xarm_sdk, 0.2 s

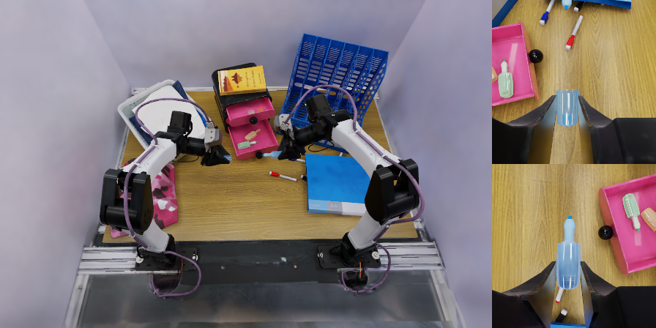R 314 -80 165, -2 82 -58, 100 2 0, 26. L 309 102 148, 2 -94 -34, -100 -2 0, 23. Camera -164 42 953, 48 -1 -87, -1 -100 0
right.set_servo_cartesian([314.0, -79.6, 165.0, -179.8, -54.7, 91.2])
right.set_gripper_position(259)
left.set_servo_cartesian([308.8, 102.0, 148.0, 179.4, -70.0, -88.2])
left.set_gripper_position(232)

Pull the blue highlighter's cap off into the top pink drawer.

right.set_servo_cartesian([315.9, -81.0, 162.4, -179.6, -54.5, 91.0])
right.set_gripper_position(0)
left.set_servo_cartesian([311.4, 101.5, 148.0, 178.4, -69.8, -86.7])
left.set_gripper_position(0)
